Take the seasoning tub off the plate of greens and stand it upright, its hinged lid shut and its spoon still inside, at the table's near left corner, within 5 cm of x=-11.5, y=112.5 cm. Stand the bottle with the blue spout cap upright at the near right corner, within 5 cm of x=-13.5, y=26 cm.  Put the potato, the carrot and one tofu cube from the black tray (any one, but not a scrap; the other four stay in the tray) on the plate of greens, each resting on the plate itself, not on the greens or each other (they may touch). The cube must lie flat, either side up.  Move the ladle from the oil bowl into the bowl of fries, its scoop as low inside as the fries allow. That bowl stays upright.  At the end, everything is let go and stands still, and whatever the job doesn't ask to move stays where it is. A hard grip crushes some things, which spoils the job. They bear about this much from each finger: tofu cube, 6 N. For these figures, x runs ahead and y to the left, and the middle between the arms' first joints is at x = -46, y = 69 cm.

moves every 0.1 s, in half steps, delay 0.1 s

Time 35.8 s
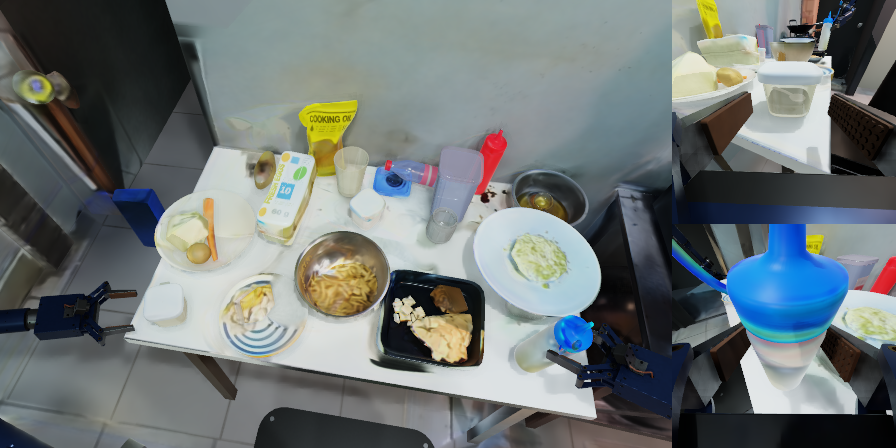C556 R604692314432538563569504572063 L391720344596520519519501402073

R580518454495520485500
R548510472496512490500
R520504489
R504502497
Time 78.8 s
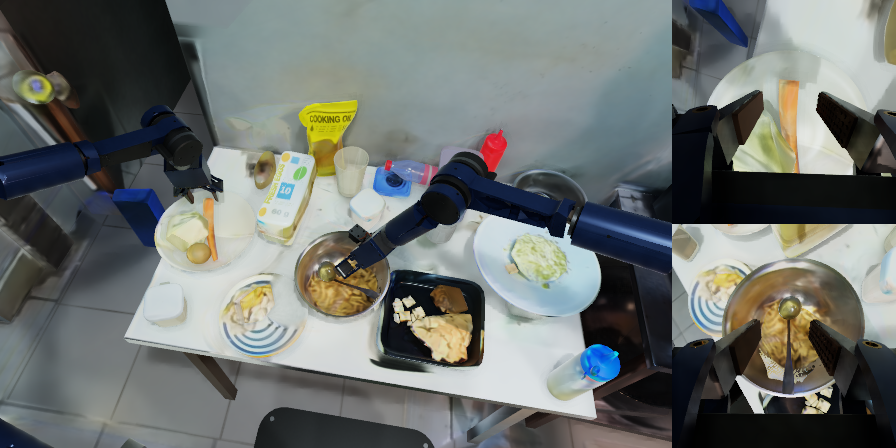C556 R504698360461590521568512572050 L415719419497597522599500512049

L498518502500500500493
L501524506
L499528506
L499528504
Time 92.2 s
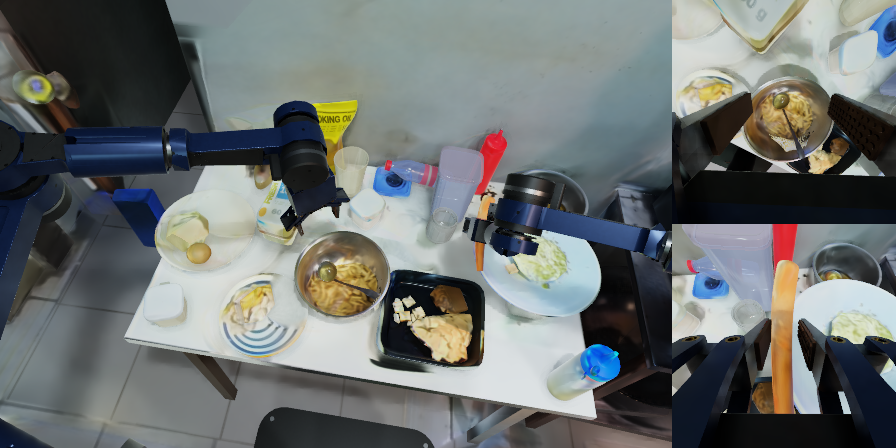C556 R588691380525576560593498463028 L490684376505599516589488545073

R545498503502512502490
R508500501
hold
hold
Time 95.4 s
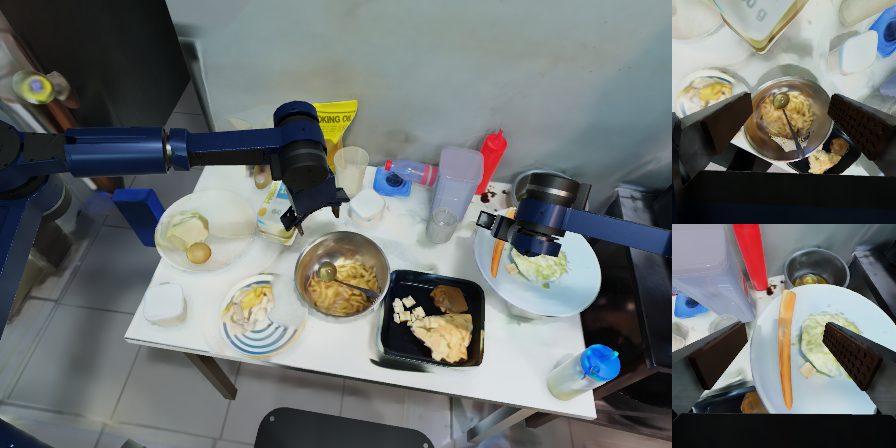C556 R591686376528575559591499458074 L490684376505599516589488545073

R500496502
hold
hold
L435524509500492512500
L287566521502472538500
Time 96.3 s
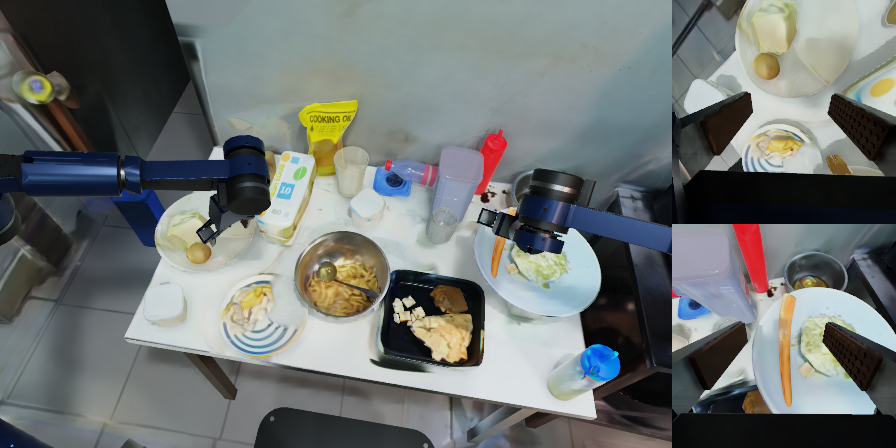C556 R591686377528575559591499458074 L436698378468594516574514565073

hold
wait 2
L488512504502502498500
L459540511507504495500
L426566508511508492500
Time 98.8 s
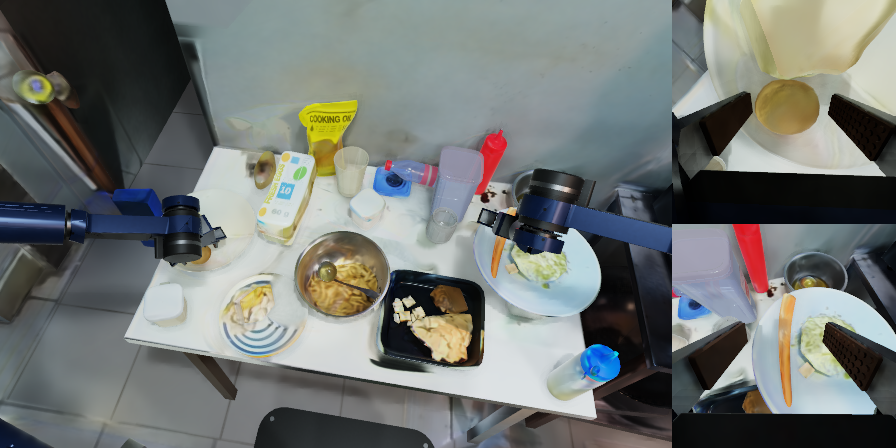C556 R591686377528575559591499458074 L415727384480594528582501558072

L500500500500500500491
L500500500500500500491
L500500500500500500491
L500500500500500500491
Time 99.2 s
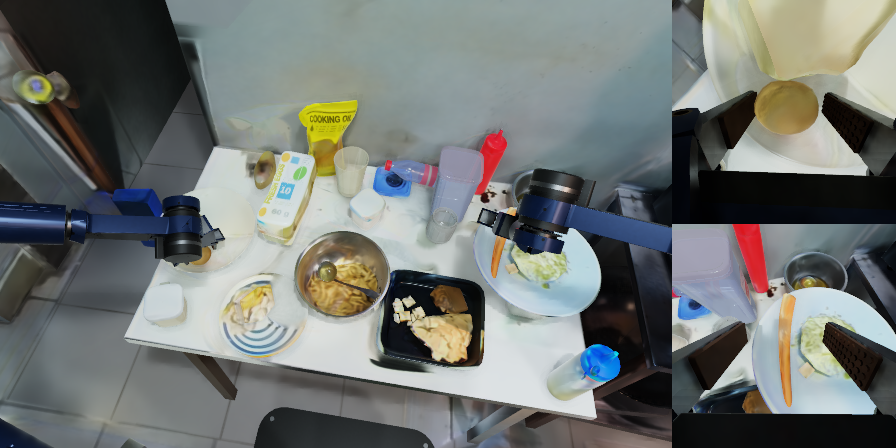C556 R591686377528575559591499458074 L415727384480594528582501558062

L500500500500500500491
L500500500500500500491
L500500500500500500491
L500500500500500500495
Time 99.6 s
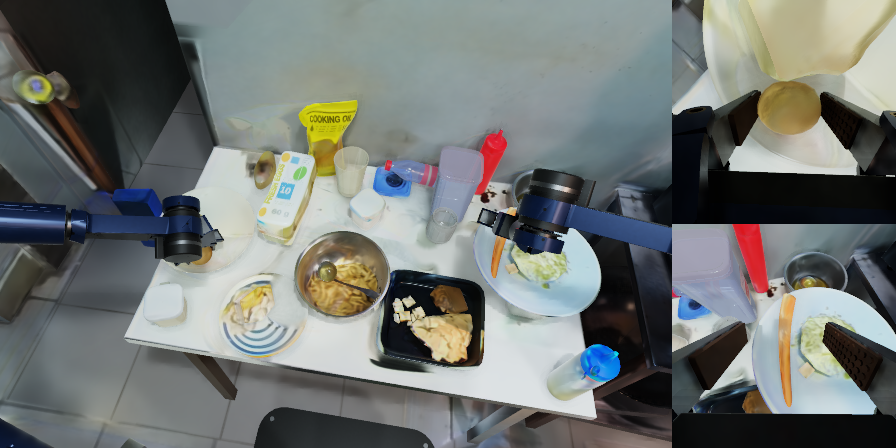C556 R591686377528575559591499458074 L415727384480594528582501558057

L500500500500500500495
L502488498500500500495
L503476493500500500506
L503472493
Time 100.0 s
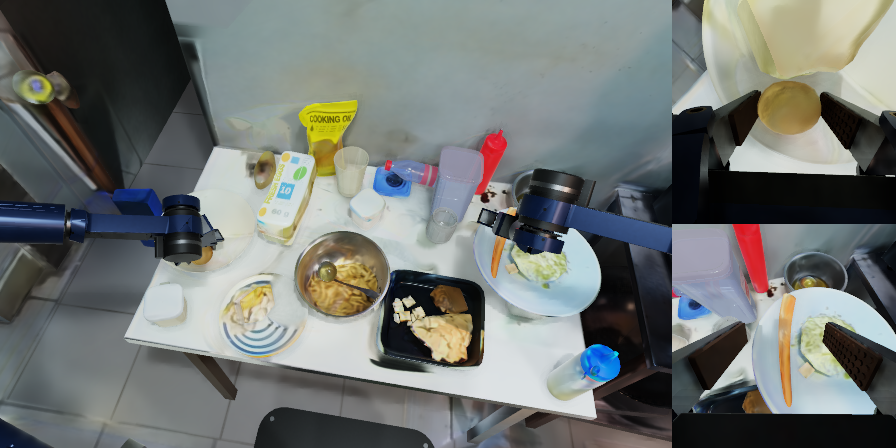C556 R591686377528575559591499458074 L416725382480594527582501558057

L501474494
L503472495
L503472495
L503474495
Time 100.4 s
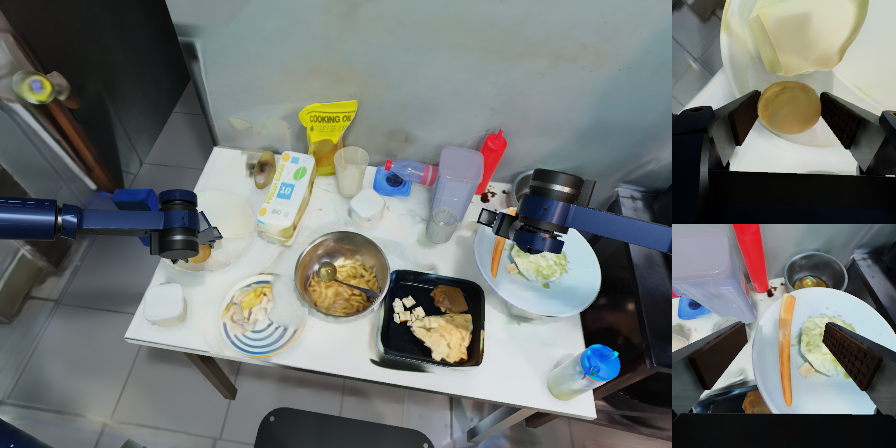C556 R591686377528575559591499458074 L417719381480594527582501558057

L502486498
L500494500
hold
hold
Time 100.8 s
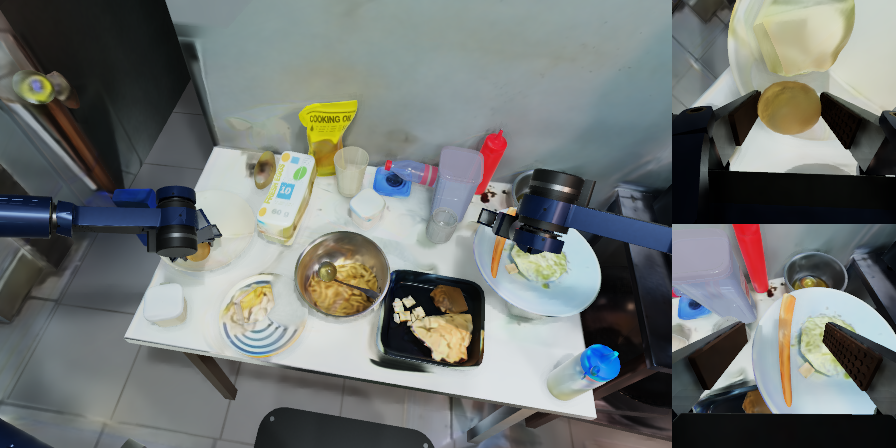C556 R591686377528575559591499458074 L417717380480594527582500558057

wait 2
L506500501502500498500
L518500497502498489500
L533498492503496479500
L549492488505494469500
L562484482504490461500
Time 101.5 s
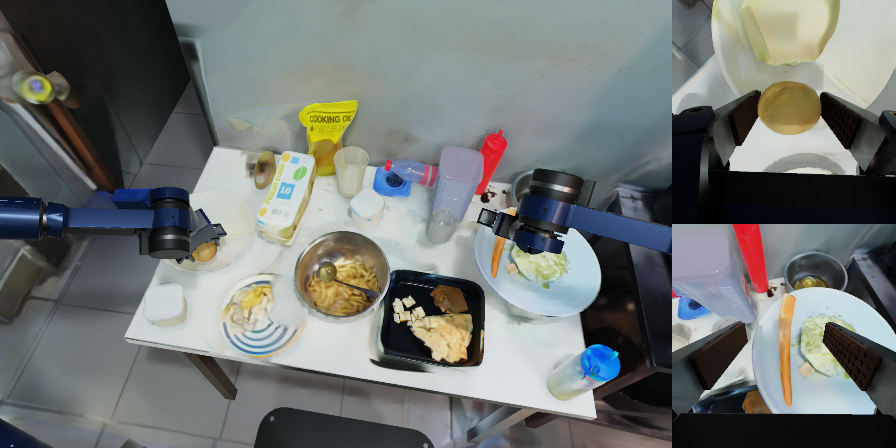C556 R591686377528575559591499458074 L425716379494595530579486560057

L571472476503490457500
L578460471502490453500
L583450462500488449500
L582440454496490450500
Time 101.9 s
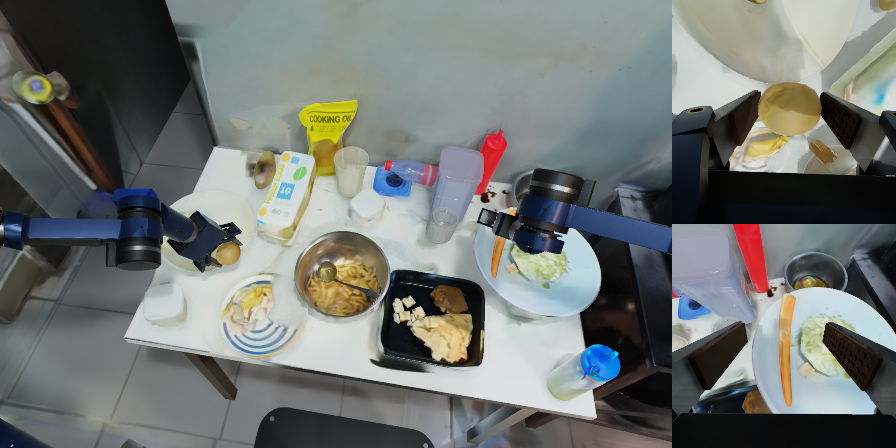C556 R591686377528575559591499458074 L443708372526591531563459566057

L579430452496490452500
L571428452495490456500
L563430453493494459500
L550436459494496466500
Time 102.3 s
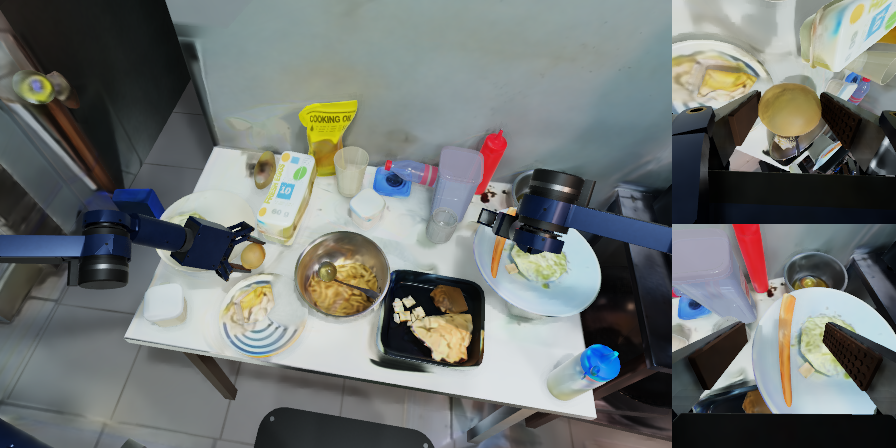C556 R591686377528575559591499458074 L460693362555578530541443572057

L533450468494496477500
L519472481496498487500
L505490495
hold
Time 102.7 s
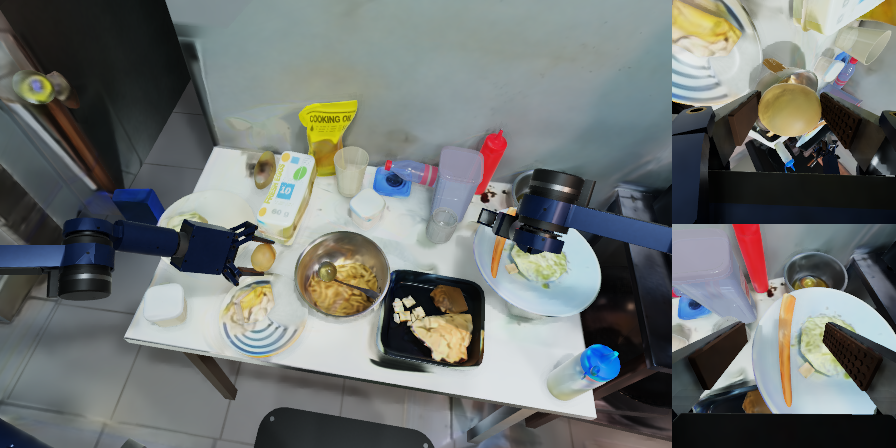C556 R591686377528575559591499458074 L465686357563572529533441574057

hold
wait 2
L508500499502502498500
L527500493501506492500
L551500488500512486500
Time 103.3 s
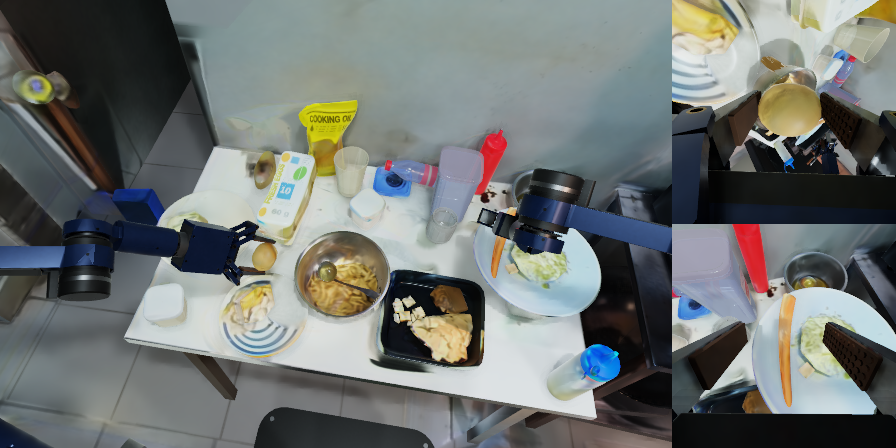C556 R591686377528575559591499458074 L467686357566570528532440573057

L572500482501518480500
L586496478501522471500
L595490472502522465500
L598484468504520461500
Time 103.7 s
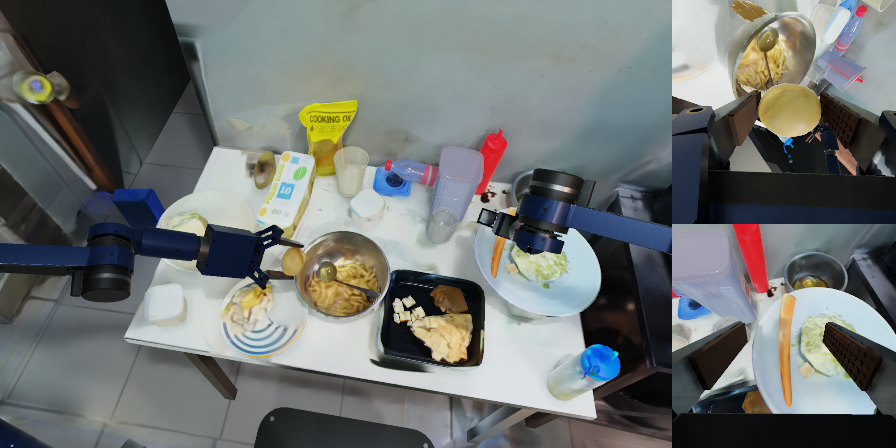C556 R591686377528575559591499458074 L486683353583553518529432567057

L593478464505518457500
L586474466505514455500
L574470470505510457500
L560468472505506457500
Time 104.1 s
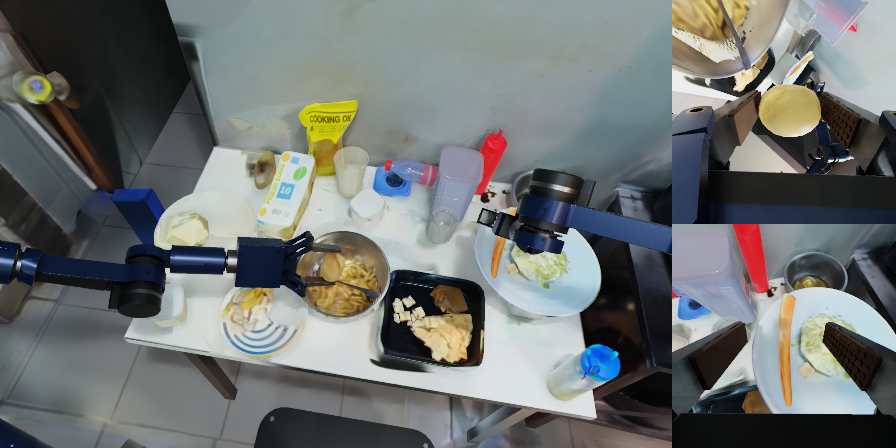C556 R591686377528575559591499458074 L504677347597521511511421561057

L543472479506502461500
L532474483505500467500
L522476486503498471500
L513484490502496477500
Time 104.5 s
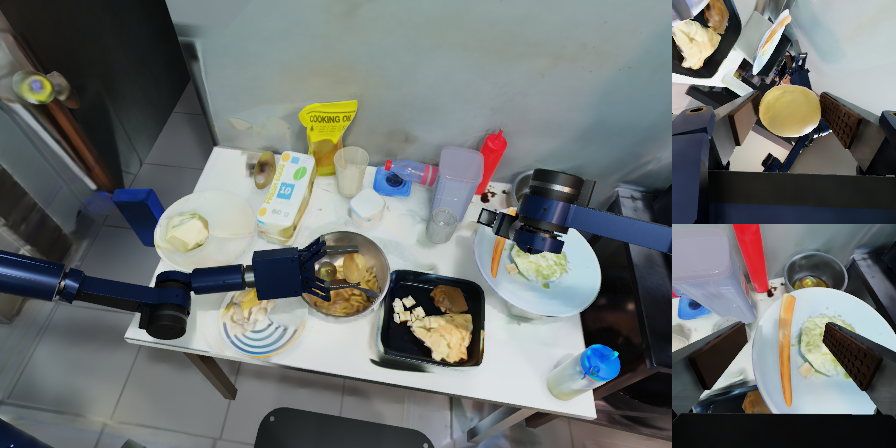C556 R591686377528575559591499458074 L512670343599494511489418557057

L505492493502498488500
L501498496
hold
hold
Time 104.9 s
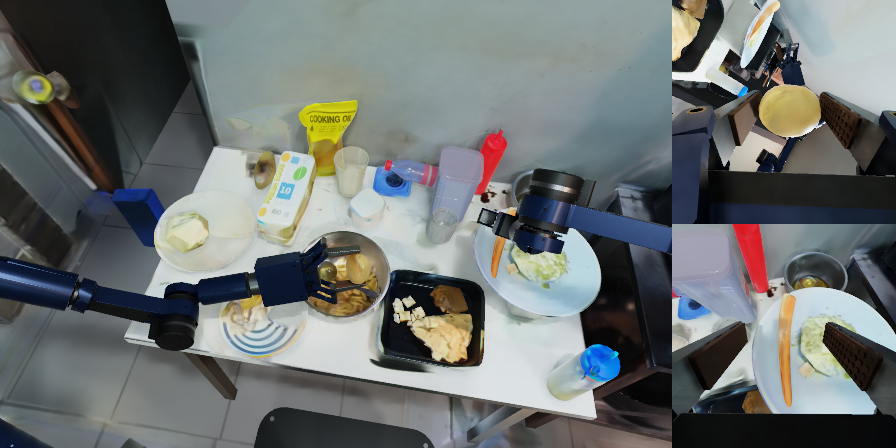C556 R591686377528575559591499458074 L512669343599488512484419556057

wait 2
R498500502
R489498510505498503500
R479496522507492507500
R471494533510488511500
R464490538514486512500
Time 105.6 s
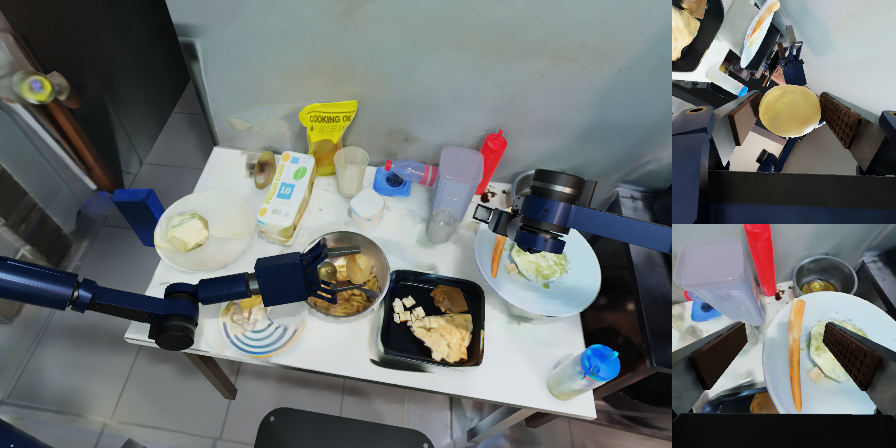C556 R587684381521573565593506463074 L512669343599488512484419556057

R454488542516484514500
R445482546517480515500
R436478543519476517500
R431472538519472519500
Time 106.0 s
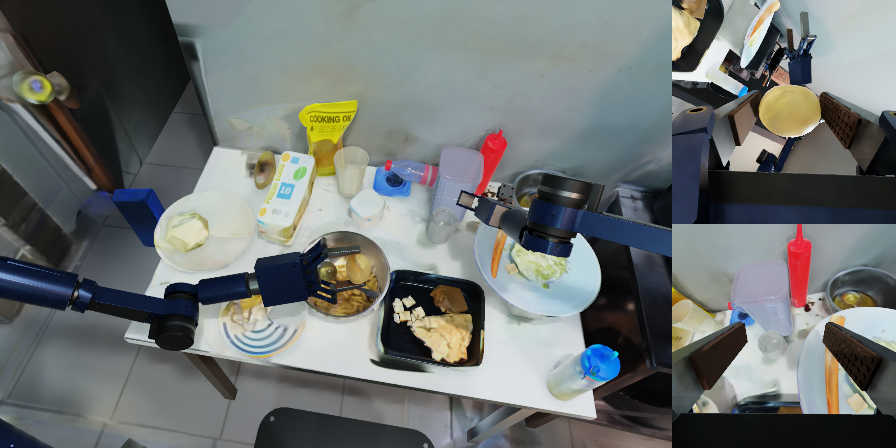C556 R574680391501565576596522480074 L512669343599488512484419556057

R424468531519470517500
R420464521519468517500
R414464508517464519500
R414464494517462517500
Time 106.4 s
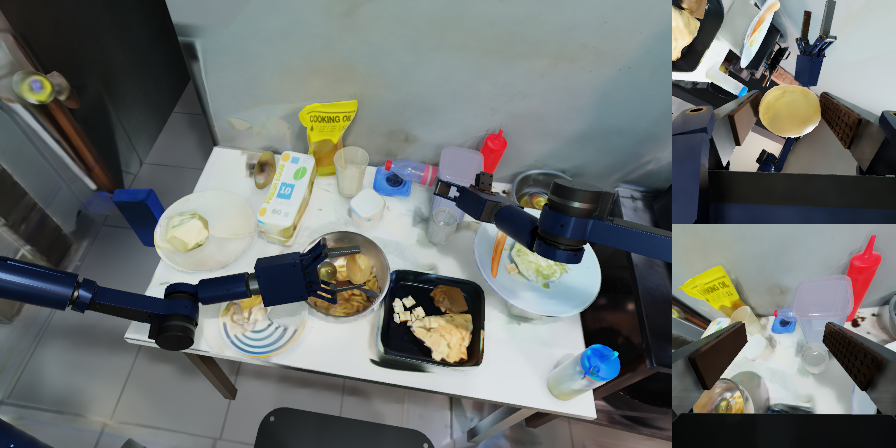C556 R555672395472551581593536509074 L512669343599488512484419556057

R415466478517460515500
R416468459513458516500
R424474448510458513500
R428478435508456511500
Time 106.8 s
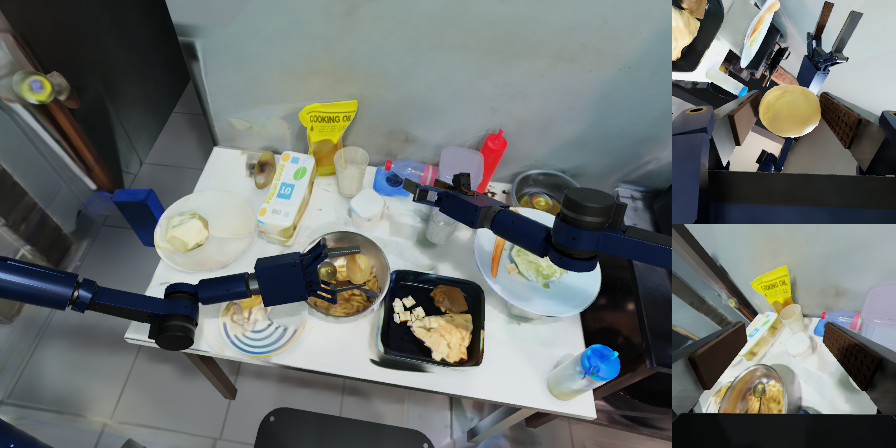C556 R536665387441538572579544542074 L512669343599488512484419556057

R439486423506458509500
R448490415505460507500
R457496410503460506500
R466500406501462504500
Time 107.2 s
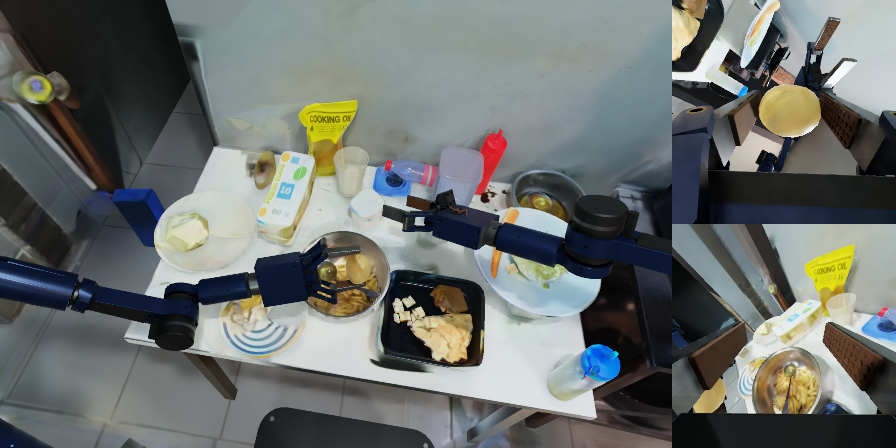C556 R523662368419531549558546567074 L512669343599488512484419556057

R477504409500464502500
R486508417498468502500
R493510422498472500500
R499510433498478498500
